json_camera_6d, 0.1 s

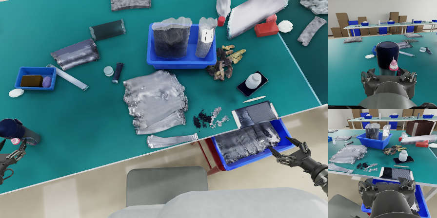R 468 137 872, -36 -45 82, 90 -40 17, 89. L -640 134 916, -4 -68 73, 100 -4 2, 89. Camera 1035, 0 -37 -93
{"right": {"position": [0.468, 0.137, 0.872], "rotation": [-0.252, -0.797, -0.549, 0.900, -0.402, 0.170], "gripper": 0.089}, "left": {"position": [-0.640, 0.134, 0.916], "rotation": [-0.015, -0.728, -0.686, 0.999, -0.038, 0.018], "gripper": 0.089}}

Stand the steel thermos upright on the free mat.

{"right": {"position": [0.468, 0.137, 0.872], "rotation": [-0.252, -0.797, -0.549, 0.900, -0.402, 0.170], "gripper": 0.089}, "left": {"position": [-0.642, 0.115, 0.938], "rotation": [-0.016, -0.729, -0.684, 0.999, -0.039, 0.019], "gripper": 0.089}}
